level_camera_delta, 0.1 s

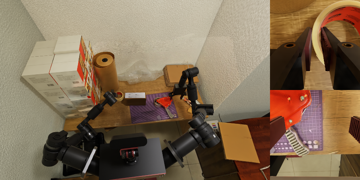R 348 1163 679, 1 100 0, 100 -1 7, 86. L -241 1244 777, 1 86 50, 100 0 -2, 13. Camera 1292, -2 83 56, 100 3 0

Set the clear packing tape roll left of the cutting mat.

R500500500500500500500 L499507498498500499487
